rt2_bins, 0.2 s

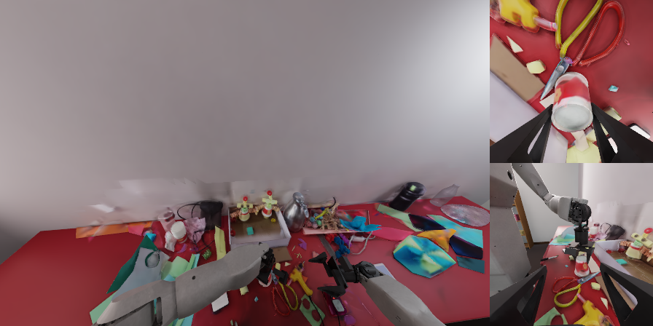R 373 -234 205, 0 100 0, 100 0 0, 89. L 421 -39 75, 3 -9 -100, -86 50 -7, 59. Base. Camera 153 62 894, 84 -1 -55, -1 -100 0

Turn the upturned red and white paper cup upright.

0 128 128 128 128 128 128 3 122 121 149 116 133 128 103 128 128 128
